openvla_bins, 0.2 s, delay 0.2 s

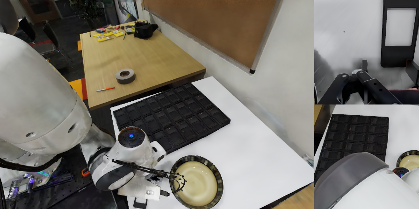R -36 322 646, 10 69 71, -98 -5 18, 63. Camera 696, -10 -69 -71

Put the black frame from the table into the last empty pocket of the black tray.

122 135 121 128 128 128 184
